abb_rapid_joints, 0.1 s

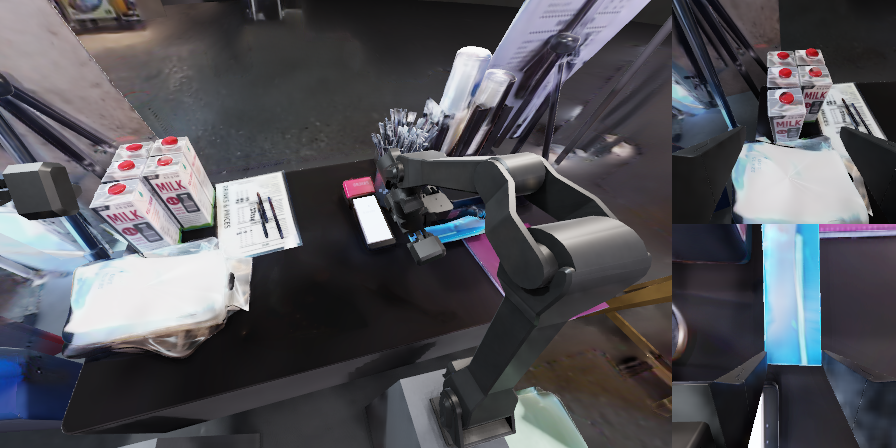R joints 1 105 70 -50 21 86, 341 -339 46, 7 -36 -93, -100 -7 -4, 46. L joints 0 69 75 -44 0 1, 352 279 296, 79 0 -62, -1 -100 -1, 86. Camera 24 -80 535, 63 -13 -77, -20 -98 0
T_ROB_R: MoveAbsJ [0.5,105.4,69.9,-50.4,21.4,86.0], vmax, fine, tool0;
T_ROB_R: g_MoveTo 46.2;
T_ROB_L: MoveAbsJ [-0.2,69.0,74.9,-44.0,0.1,0.6], vmax, fine, tool0;
T_ROB_L: g_MoveTo 86.0;

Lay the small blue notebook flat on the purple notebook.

T_ROB_R: MoveAbsJ [-0.2,102.3,69.0,-51.8,21.0,84.9], vmax, fine, tool0;
T_ROB_R: g_MoveTo 1.3;
